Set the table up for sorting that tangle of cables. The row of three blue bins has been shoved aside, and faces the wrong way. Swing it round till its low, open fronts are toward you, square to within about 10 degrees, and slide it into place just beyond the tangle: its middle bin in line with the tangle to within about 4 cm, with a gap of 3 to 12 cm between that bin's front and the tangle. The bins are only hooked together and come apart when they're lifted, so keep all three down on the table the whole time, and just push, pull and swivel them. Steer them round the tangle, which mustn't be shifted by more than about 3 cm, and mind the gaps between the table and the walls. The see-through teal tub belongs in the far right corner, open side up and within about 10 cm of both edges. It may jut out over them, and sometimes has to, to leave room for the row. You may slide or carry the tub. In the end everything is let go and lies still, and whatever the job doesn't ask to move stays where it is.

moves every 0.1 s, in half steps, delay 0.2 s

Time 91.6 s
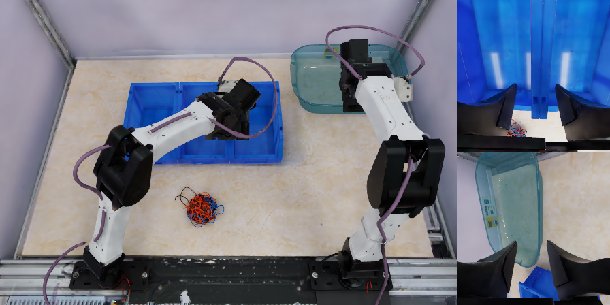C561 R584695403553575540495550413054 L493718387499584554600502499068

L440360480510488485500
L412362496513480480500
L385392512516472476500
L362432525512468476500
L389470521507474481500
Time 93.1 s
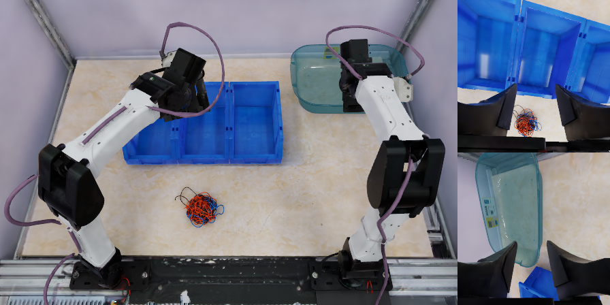C561 R584695403553575540495550413054 L469691390500577563598486516068

hold
hold
hold
hold
hold
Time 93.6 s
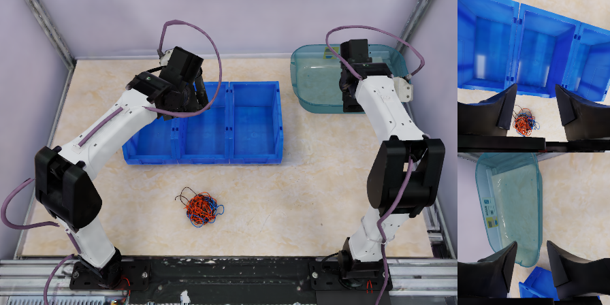C561 R584695403553575540495550413054 L469690390502577564597484516068

hold
hold
hold
hold
hold
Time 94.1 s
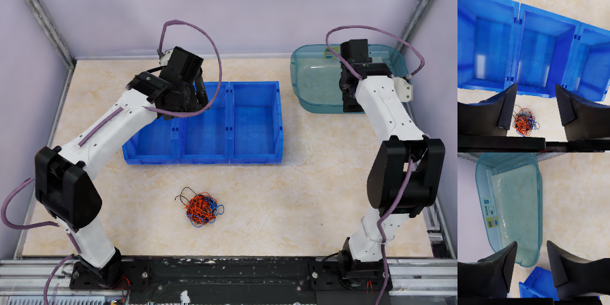C561 R584695403553575540495550413054 L469690390502577564597484516068

hold
hold
hold
hold
hold
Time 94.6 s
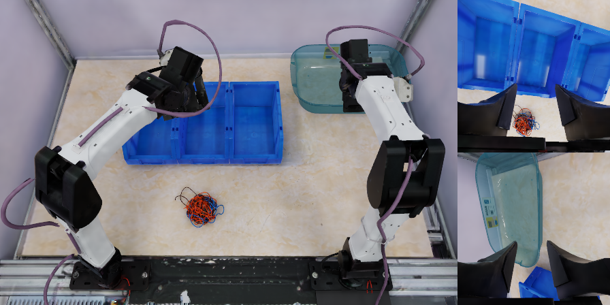C561 R584695403553575540495550413054 L469690390502577564597484516068

done
